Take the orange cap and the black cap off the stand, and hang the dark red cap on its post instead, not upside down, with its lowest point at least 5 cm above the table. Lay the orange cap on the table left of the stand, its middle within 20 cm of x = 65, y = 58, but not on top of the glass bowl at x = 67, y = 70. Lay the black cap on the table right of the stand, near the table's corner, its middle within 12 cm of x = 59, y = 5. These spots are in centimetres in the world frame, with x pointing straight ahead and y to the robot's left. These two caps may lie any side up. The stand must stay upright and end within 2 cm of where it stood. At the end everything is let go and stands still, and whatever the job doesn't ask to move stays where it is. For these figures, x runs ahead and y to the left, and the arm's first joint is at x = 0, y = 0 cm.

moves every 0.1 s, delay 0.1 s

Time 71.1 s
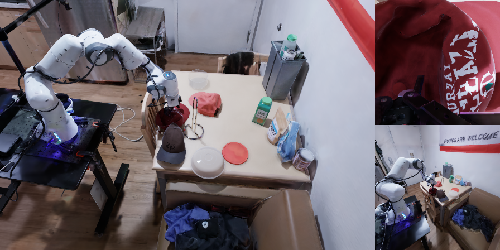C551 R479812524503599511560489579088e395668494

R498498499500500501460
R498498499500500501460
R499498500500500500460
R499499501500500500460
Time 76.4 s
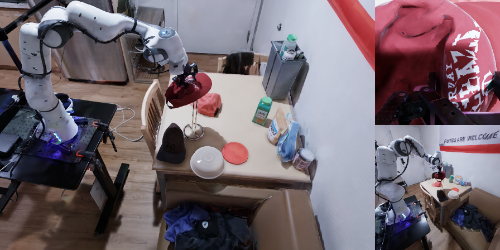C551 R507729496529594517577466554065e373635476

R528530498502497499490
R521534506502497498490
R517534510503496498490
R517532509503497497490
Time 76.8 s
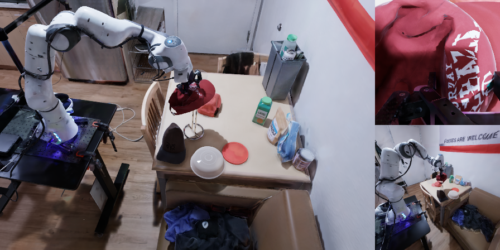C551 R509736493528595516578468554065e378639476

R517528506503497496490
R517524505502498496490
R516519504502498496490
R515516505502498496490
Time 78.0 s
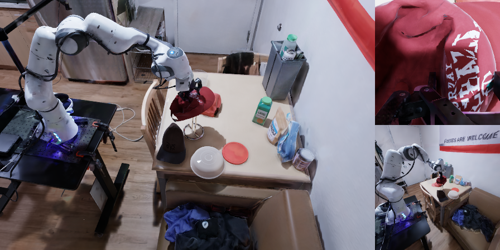C551 R510749494527595516578469555065e383644478

R513505504503498496490
R513505504503498496490
R513505504502498496490
R511505503502498497490
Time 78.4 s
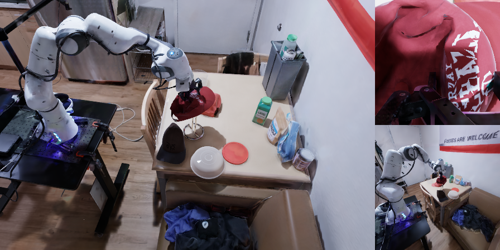C551 R511749495528594517577467555065e383644478

R509503502
R507501502
R504499501
R502498501
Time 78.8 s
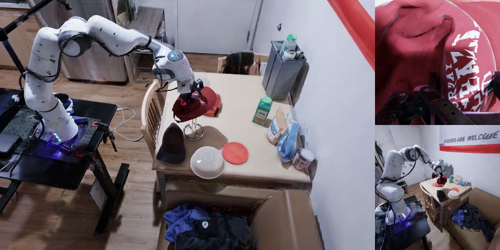C551 R513751495530594519575465555064e385646477

hold
hold
R498500500
R498501500
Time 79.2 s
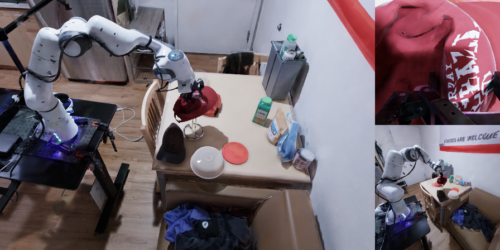C551 R514750495530593519575464555064e385646477

R498501500
R498501500
R498501500
R498500500
R498500500
R498500500500500500524
R498500500500500500524
R498500500500500500524
R498500500500500500517
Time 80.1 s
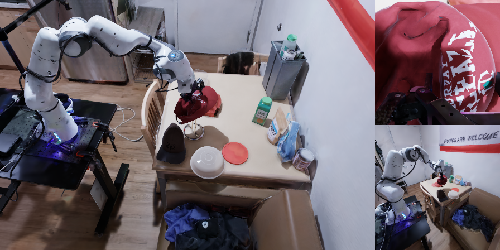C551 R514750495530593519575464555075e385646477

R498500500500500500508
R498500500
R498500500
R498500500
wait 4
R493478496
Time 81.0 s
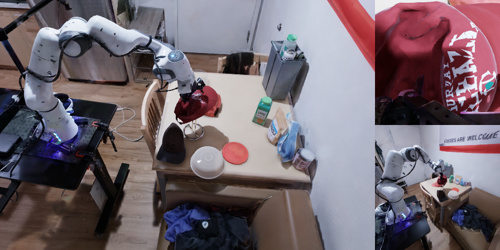C551 R514751495530593519575464555088e385646477

R487458492
R481440488
R475431485
R470429482498500503500
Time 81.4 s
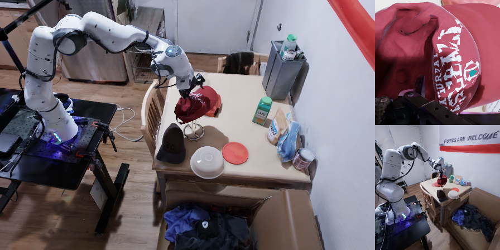C551 R513740495532592521574462555088e380641476

R469431481497500503500
R475455485497501503500
R482477489497502503500
R488497492497502504500
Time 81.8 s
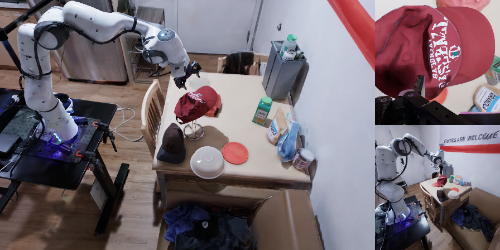C551 R507719491533592522573460556088e370633472

R493506493497502504500
R496507493496502504500
R498504493497503503500
R499502495497502502500
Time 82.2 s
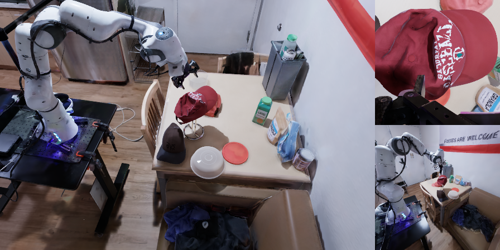C551 R505719491531593521574462556088e368632471

R501501497
R502500498
R502500499
R503499500
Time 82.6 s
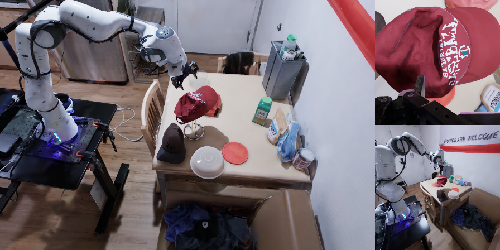C551 R504720489530593519575465556088e368632471

R503499500
R503499501
R503500501
R502500500
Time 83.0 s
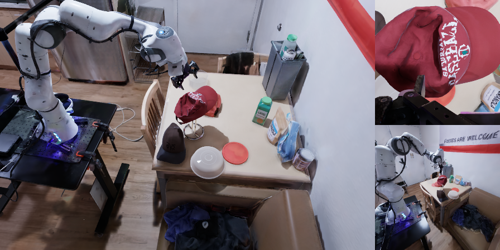C551 R504719489530593519575465556088e368632472

R502501500
hold
hold
hold
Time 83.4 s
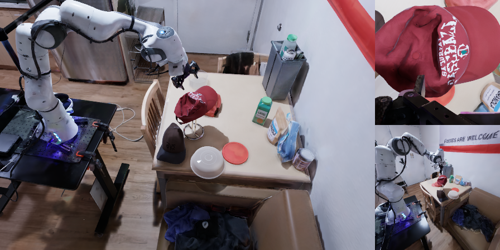C551 R505720490530593519575465556088e369632472

hold
hold
hold
hold
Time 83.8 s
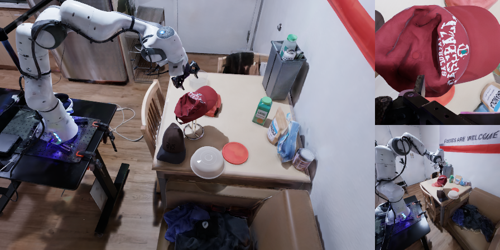C551 R505720490530593519575465556088e369632472

hold
hold
hold
hold
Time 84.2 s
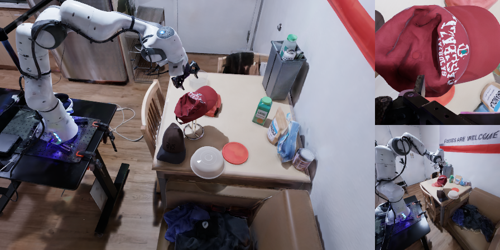C551 R505720490530593519575465556088e369632472

hold
hold
hold
hold
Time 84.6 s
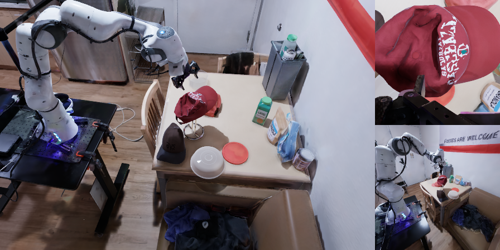C551 R505720490530593519575465556088e369632472

done
